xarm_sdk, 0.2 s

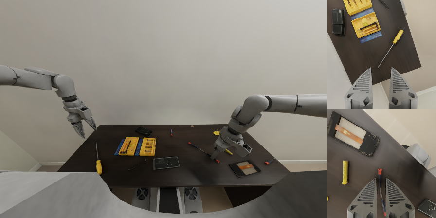R 118 -300 33, 10 9 -99, -63 77 1, 29. L 213 520 149, 0 0 -100, -93 36 0, 69. Base. Camera -239 23 592, 86 0 -50, 0 -100 0
right.set_servo_cartesian([118.0, -300.5, 33.2, 179.5, 7.8, -140.8])
right.set_gripper_position(207)
left.set_servo_cartesian([212.7, 520.4, 149.2, -180.0, 0.2, -110.9])
left.set_gripper_position(487)
base.move(0.0, 0.0, 0.0)

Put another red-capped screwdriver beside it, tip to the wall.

right.set_servo_cartesian([117.3, -300.5, 25.2, 179.6, 7.8, -140.8])
right.set_gripper_position(212)
left.set_servo_cartesian([212.8, 520.3, 149.3, -180.0, 0.1, -110.9])
left.set_gripper_position(491)
base.move(0.0, -0.1, 0.0)
